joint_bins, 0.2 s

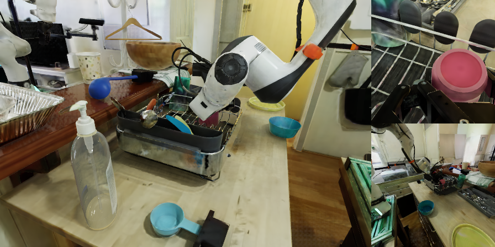R joints -3 18 11 -125 -81 126 -44, 599 -82 107, 34 -73 -59, -91 -41 -2, 62. Camera 388 611 396, 36 -82 -44, -91 -42 4

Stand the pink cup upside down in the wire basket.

128 129 128 129 128 128 128 254
